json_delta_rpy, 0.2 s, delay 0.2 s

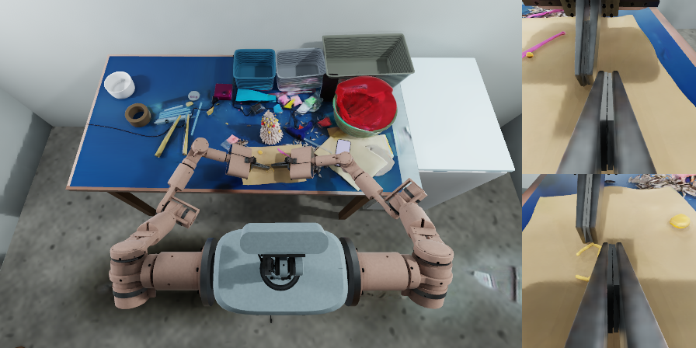R 485 -11 20, 8 91 -41, 100 -8 0, 0. L 471 30 29, -9 -91 -40, -100 10 1, 0. Camera -28 33 1186, 37 2 -93, 0 -100 -2

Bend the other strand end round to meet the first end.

{"right": {"position": {"x": 0.2, "y": 0.0, "z": -0.5}}, "left": {"position": {"x": 2.9, "y": 2.3, "z": -3.0}}}
